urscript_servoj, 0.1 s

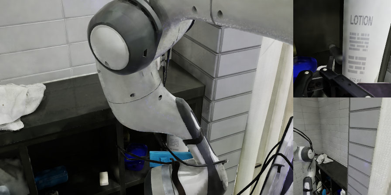R joints -2 86 -6 -109 -122 94 17, 383 -309 82, 45 -89 -11, -89 -45 1, 88. Camera 73 412 738, 43 -75 -51, -87 -50 0
servoj([-0.0371, 1.5071, -0.1013, -1.9097, -2.1224, 1.6472, 0.2931])
rq_move(0)

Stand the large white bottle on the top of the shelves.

servoj([-0.0679, 1.5135, -0.1096, -1.8700, -2.1112, 1.6735, 0.2680])
